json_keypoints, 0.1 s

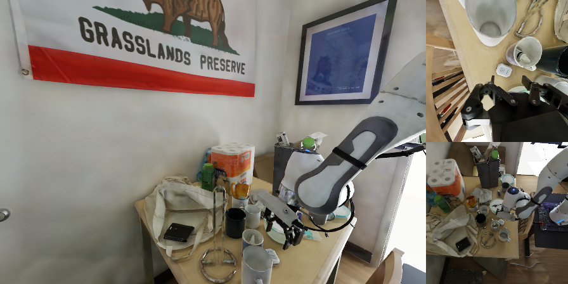R 510 84 97, 13 11 -98, 98 -17 11, 76. Camera 262 582 563, 77 -60 -20, -61 -79 2
{"arm": {"points": [494.0, 70.9, 215.3, 463.2, 92.4, 91.7, 556.9, 76.1, 102.5]}}

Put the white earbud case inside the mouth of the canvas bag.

{"arm": {"points": [492.3, 63.9, 196.5, 468.3, 100.6, 75.0, 555.9, 63.7, 84.0]}}
